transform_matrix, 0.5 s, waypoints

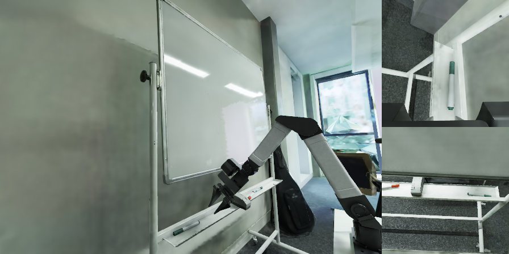R 462 120 97, 47 65 -60, 80 -3 60, 33. Camera 39 686 392, 69 -72 10, -72 -70 -3
matrix: -0.369 0.801 0.472 0.462 0.762 -0.030 0.646 0.120 0.532 0.598 -0.599 0.097; gripper: 0.033

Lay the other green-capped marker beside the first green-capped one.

matrix: -0.323 0.803 0.501 0.489 0.751 -0.106 0.652 0.113 0.577 0.587 -0.568 0.083
